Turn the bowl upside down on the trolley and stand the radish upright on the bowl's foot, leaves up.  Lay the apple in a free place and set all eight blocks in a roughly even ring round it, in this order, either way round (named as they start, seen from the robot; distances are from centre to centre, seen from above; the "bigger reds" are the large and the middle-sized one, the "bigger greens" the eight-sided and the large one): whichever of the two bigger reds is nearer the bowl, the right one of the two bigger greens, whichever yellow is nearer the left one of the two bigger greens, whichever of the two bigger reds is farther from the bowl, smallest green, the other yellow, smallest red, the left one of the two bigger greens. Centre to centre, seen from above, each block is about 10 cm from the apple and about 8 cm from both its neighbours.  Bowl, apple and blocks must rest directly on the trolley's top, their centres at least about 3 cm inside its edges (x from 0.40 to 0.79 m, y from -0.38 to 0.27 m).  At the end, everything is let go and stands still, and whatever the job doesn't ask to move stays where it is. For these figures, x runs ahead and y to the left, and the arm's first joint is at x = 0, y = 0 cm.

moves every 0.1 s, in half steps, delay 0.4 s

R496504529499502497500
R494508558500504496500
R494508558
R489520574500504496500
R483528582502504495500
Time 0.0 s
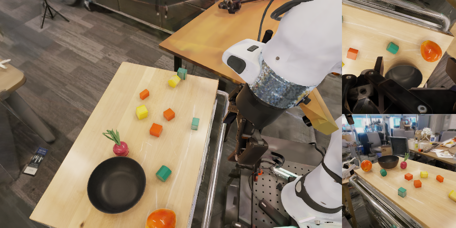C554 R529610310481598500498500400088e661557298

R480534594502504495500
R483530578502502495500
R482536580502502495490
R481540581502502495490
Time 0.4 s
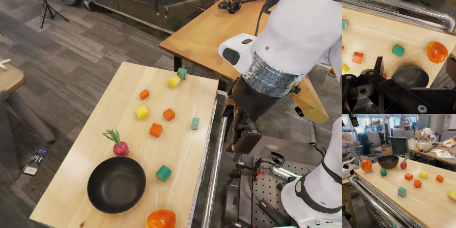C554 R529612317483598499495498400088e659556299

R482544590502504495492
R484536576502502495500
R484542576502502495491
R483546578504502495491
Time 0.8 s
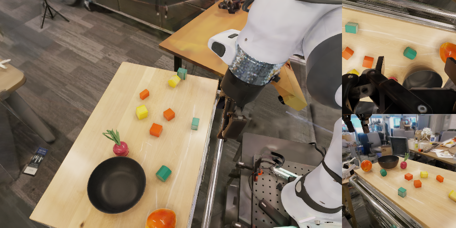C554 R527618328486599499491498400078e653552299

R483552587505504494492
R485542572502502495500
R486550570502502495492
R485554574502502495492
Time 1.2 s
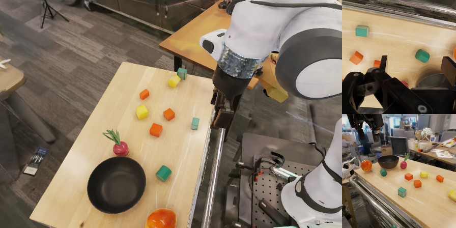C554 R525625338488599499488497401069e647549301

R484560580503504493494
R487550569505502494500
R486556566503502493500
R486560566503502493500
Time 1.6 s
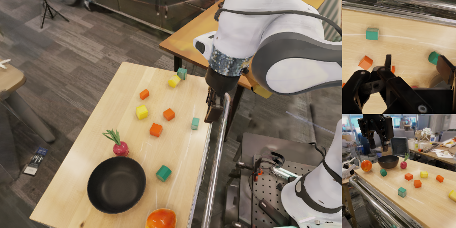C554 R524633347490600498485497401061e640546303

R485568572503502493500
R488554562504502495500
R487562558505502494500
R488564552505502494500
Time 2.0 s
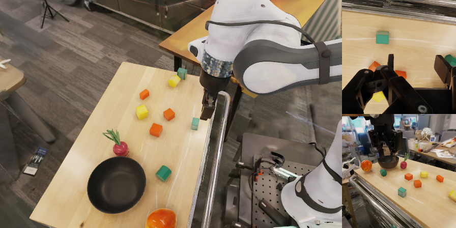C554 R523642354493600498482497402061e632544305

R490564548504502495500
R491560544502502495500
R493544536
R493536530
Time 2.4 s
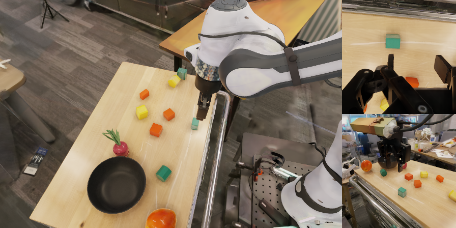C554 R522650359495600499479498402061e624542308

R491528525
R492524523503498499500
R493522521
R494520519
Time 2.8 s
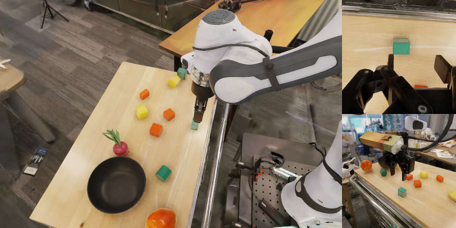C554 R522659363498600499477499403061e617542310

R494520519503500499500
R495520517
R495520517
R495514515
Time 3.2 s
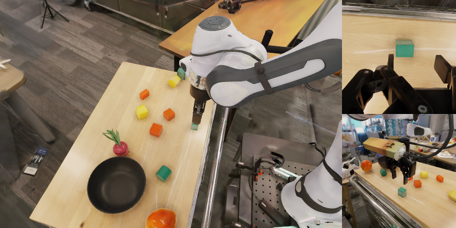C554 R522663364499600500477499403061e613542311

R495510515
R496504514
R496502514
R496500514
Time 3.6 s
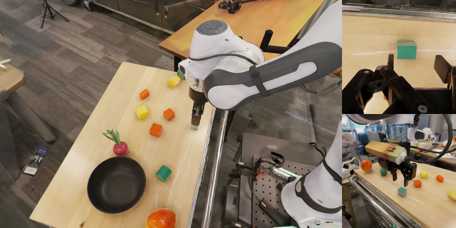C554 R521666364500600500477500403061e611542312

R496500514
R497500512
R499500508
R498500505
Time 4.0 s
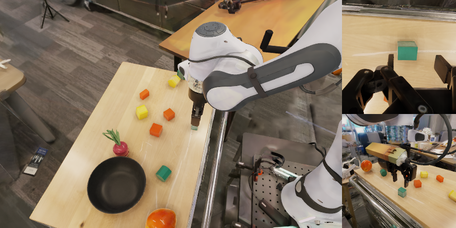C554 R521667365500600500477500403061e610542312

hold
hold
hold
hold
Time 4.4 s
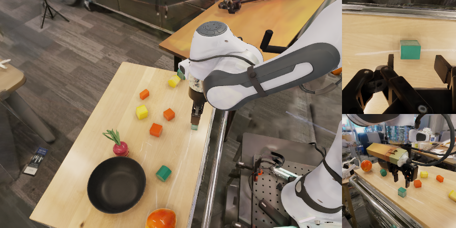C554 R521667366500600501476501403061e610542312

hold
hold
R503526497
R503552497
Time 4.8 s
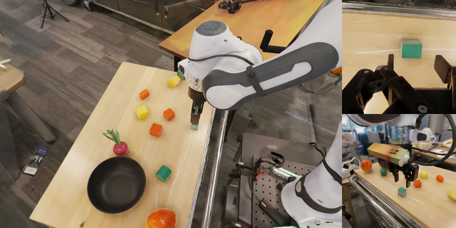C554 R521667366500600501477501403061e609542313

R504564495
R505570494
R503558493
R503548493
R501530492497500501479
R502518490497500503479
R502510490497500503464
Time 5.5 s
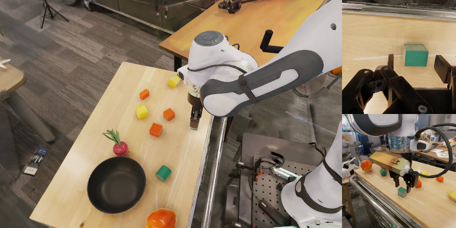C554 R521676367501600501477502403061e603542314

R502504490498500504474
R502504490499500502467
R502506490499500502471
R502498490499500502467
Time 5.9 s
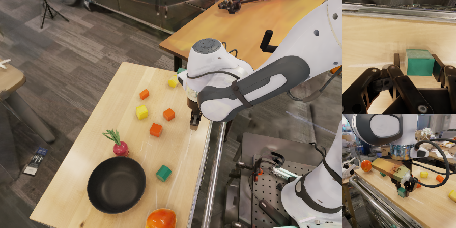C554 R521679367501600501478501403042e600543316

R502490490499502502467
R502462490499502502467
R502434490
R503436488
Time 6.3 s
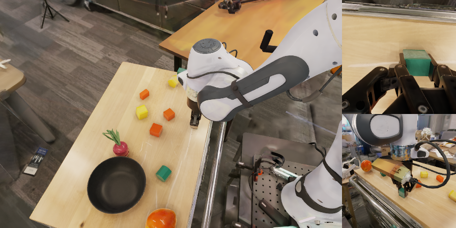C554 R521680367501600501478501402033e600543316

R508448488
R510468487
R514482489
R514488489
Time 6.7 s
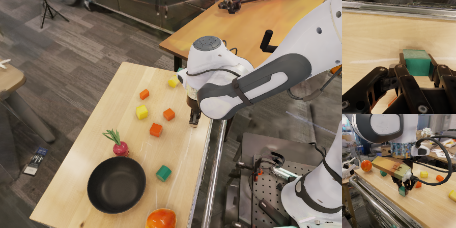C554 R520675368500600501478501402033e602543315

R511492490
R509492491
R506496492
R503498493
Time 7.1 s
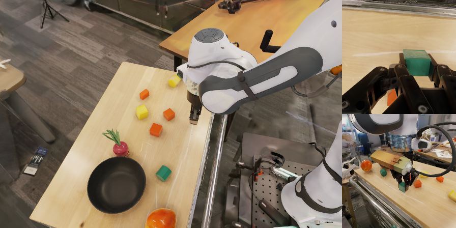C554 R520672367499600500478500402033e605542314

R501500494
R500502496
hold
hold
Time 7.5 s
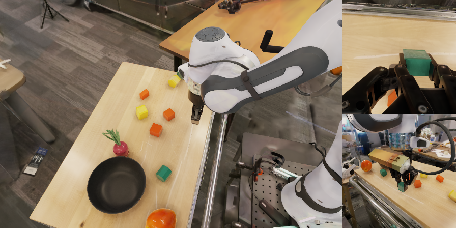C554 R522671367500600501477501403033e607542314

R497502501
R497500503
R497500503
R497500503
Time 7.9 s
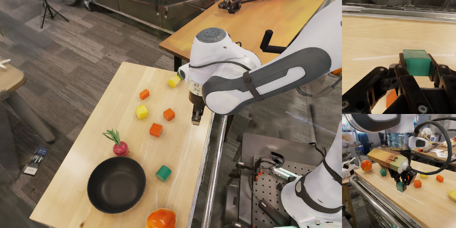C554 R522671366500600500477500403033e607542313

R497500503
R497500503
R491490529500506500490
R486478557500512500490
R487480558500512500490
R486488575498516499490
R486500586497520497490
R484506591495522496490
R478514598495522498490
R473520600495524498490
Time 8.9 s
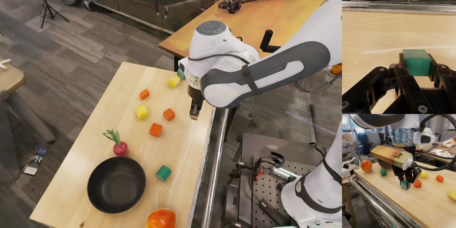C554 R520668371498600502473501404033e607542314

R472522597495522498490
R475530592495520498490
R477532582495518498490
R478534569495514498490
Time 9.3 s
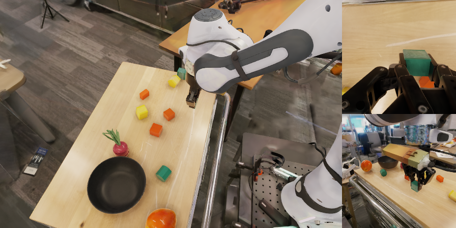C554 R519667383499600503464502407033e601543317

R482530555495510498490
R485532539494508499490
R489534526494506499490
R492532518494504499490
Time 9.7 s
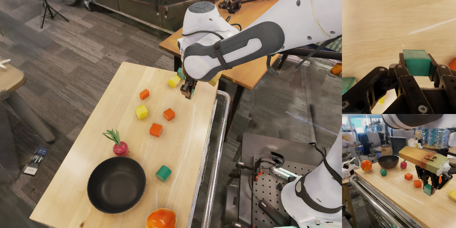C554 R516670396499600503453502412033e592546322

R493532516
R493530515
R492528514
R492528514
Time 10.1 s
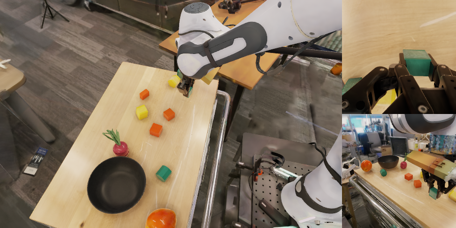C554 R515673400501600502450502413033e587548324

R492526514
R492520514
R490516513
R490512513498498505490
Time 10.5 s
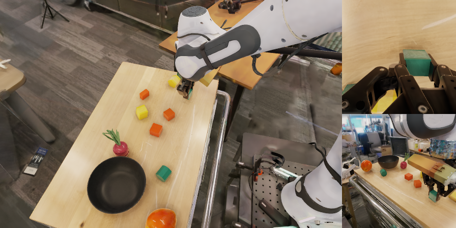C554 R516676400502600501449502414033e584549325

R490510513498498505490
R490510513498498505490
R490510513
R492510512
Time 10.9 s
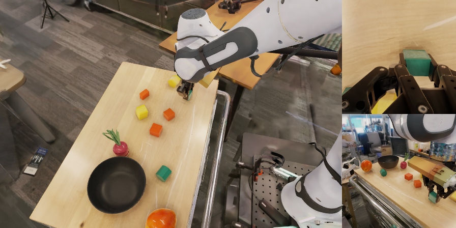C554 R516678400502600501449502414033e583550326

R496508509
R496504505
hold
hold
hold
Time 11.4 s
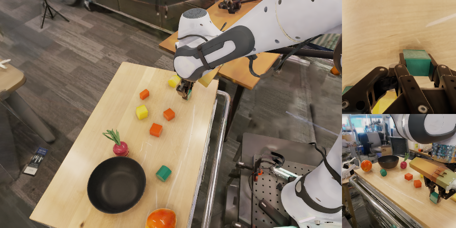C554 R515679401500600500449500414033e582550326

hold
R503498497
R503498497
R503498497
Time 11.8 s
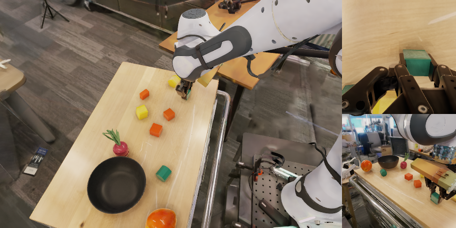C554 R514679402500600500450500413033e581551327

R503498497
R502498496
R502498496
R502498496500500500523
R502498496500500500523
R502474496500500500523
R502448496500500500516
R487426475500512500506
R475414452499524497500
